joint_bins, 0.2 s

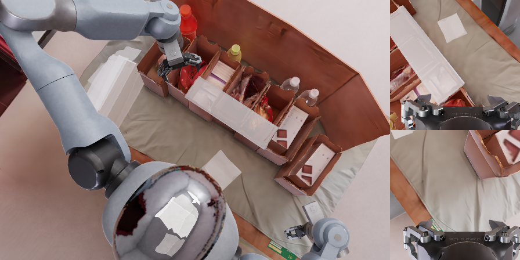R joints -86 50 38 118 -49 -41 -87, 231 -360 176, 1 0 -100, 87 -50 0, 103. L joints 106 30 -49 -108 -21 -10 51, 359 282 330, -6 -25 -97, -82 56 -10, 103. Camera 71 -4 1472, 15 12 -98, 63 -78 0

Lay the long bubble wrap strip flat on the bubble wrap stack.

128 128 128 128 128 128 128 255 138 146 119 125 164 106 121 255
